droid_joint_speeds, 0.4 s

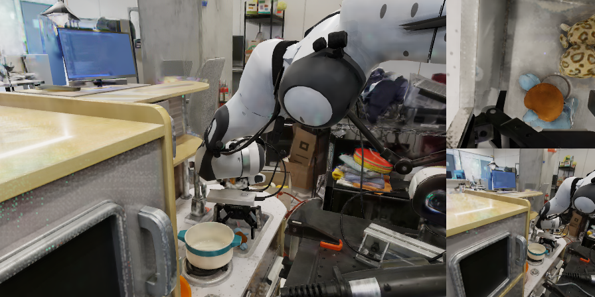R joints -8 86 -32 -65 48 130 29, 570 -325 -32, -9 9 -99, 98 18 -7, 88. Camera 240 406 515, 44 -84 -31, -89 -46 0

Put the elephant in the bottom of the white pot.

[-0.03, -0.03, 0.05, -0.02, -0.06, 0.02, 0.01, 0.00]
